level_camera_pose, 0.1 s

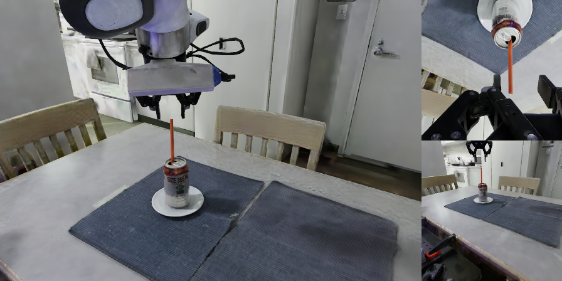R -86 210 580, -4 89 46, -99 1 -11, 44. Camera 487, 0 43 90, 100 0 0
R478552395496589546401501489044

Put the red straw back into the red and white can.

R477553393494589545401499488045
